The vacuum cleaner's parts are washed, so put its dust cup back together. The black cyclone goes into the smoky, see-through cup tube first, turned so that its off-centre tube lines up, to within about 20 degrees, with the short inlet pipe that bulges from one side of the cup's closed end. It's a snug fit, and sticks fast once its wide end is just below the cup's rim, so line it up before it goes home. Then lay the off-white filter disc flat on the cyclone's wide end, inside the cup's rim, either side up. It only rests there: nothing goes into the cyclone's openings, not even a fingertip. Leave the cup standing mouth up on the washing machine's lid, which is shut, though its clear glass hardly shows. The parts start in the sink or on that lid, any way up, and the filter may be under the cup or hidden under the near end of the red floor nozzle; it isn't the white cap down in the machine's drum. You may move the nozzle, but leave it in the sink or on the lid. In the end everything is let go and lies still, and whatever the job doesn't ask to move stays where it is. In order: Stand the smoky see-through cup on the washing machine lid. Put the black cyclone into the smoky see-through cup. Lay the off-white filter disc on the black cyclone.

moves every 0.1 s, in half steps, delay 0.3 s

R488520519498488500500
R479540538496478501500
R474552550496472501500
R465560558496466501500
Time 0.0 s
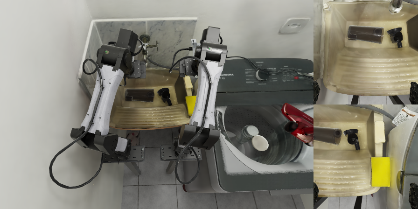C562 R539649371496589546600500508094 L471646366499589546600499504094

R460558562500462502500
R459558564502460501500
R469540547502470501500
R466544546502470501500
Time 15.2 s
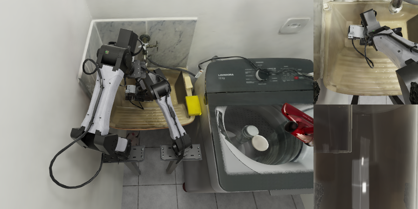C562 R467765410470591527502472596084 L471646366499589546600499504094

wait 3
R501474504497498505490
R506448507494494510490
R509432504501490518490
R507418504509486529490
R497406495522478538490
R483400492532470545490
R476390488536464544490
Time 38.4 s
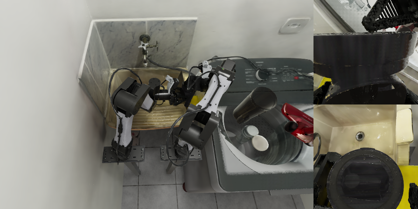C562 R545678374460578548591538514093 L542692369599508507510456411064

R496516516
R500512515
R501508510
R502504508
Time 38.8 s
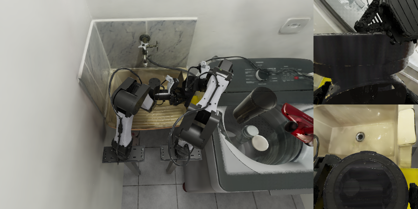C562 R543680375460578548591538514093 L542692369599508507510456411064

R500504506
R500504506
R500504506
R501504504
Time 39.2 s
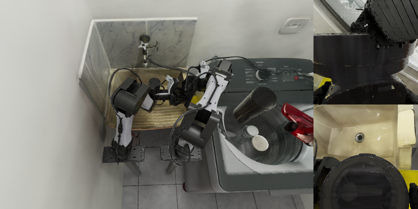C562 R543681376460578549592538514093 L542692369599508507510456411064

hold
hold
hold
hold
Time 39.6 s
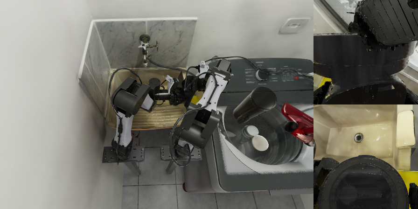C562 R543682377462578549592537514093 L542692369599508507510456411064

R498500500498500500469
R498500500500500500469
R500498500500500500476
R500498500500500500476
